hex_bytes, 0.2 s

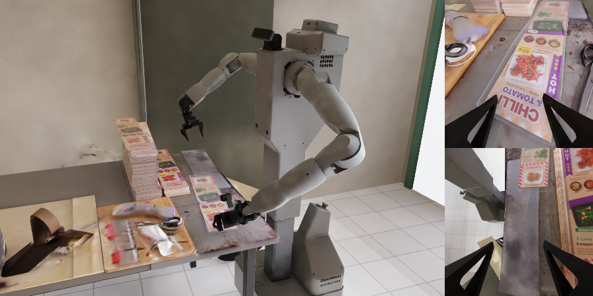R -161 733 2194, 33 84 -44, -93 20 -32, 88. L 0 875 1468, -49 60 63, 82 6 57, 80. Camera 899, 0 34 94, 100 0 0

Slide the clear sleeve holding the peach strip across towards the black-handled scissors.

80080080080080080000275479D7317DB8098031D1
